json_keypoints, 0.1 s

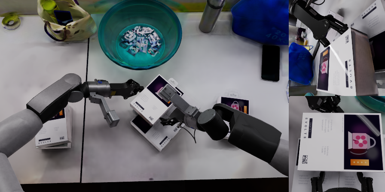R 393 -111 89, 36 37 -85, 71 -70 -1, 70. L 486 -7 99, 15 -88 -44, -38 36 -85, 0. Camera 147 -9 1021, 32 -1 -95, -2 -100 0
{"right": {"points": [350.2, -155.7, 191.7, 361.2, -79.0, 89.4, 425.7, -142.4, 88.8]}, "left": {"points": [467.7, 99.0, 152.2, 482.1, -3.4, 90.5, 489.7, -10.6, 107.5]}}

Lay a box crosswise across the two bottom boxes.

{"right": {"points": [354.0, -151.3, 193.4, 367.6, -72.7, 93.1, 432.0, -135.9, 92.8]}, "left": {"points": [459.3, 88.0, 149.4, 469.2, -15.4, 88.5, 476.8, -22.7, 105.4]}}
